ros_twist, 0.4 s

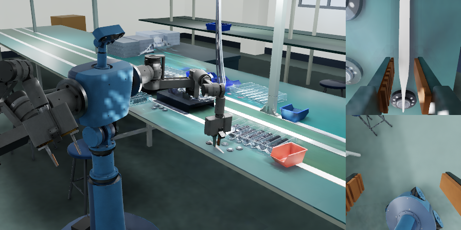R 318 -485 303, 49 3 -87, -54 -77 -33, 68. L 402 398 26, -7 4 -100, -51 -86 0, 17. Base. Camera 1140 -1194 815, -50 80 -34, 85 53 0

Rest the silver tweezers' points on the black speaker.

right_twist: {linear: {x: 0.000, y: 0.000, z: 0.000}, angular: {x: 0.00, y: 0.00, z: 0.00}}
right_gripper: {position: 0.068}
left_twist: {linear: {x: 0.000, y: -0.001, z: 0.046}, angular: {x: 0.00, y: 0.00, z: -0.01}}
left_gripper: {position: 0.060}
cmd_vel: {linear: {x: 0.000, y: 0.000}, angular: {z: 0.000}}
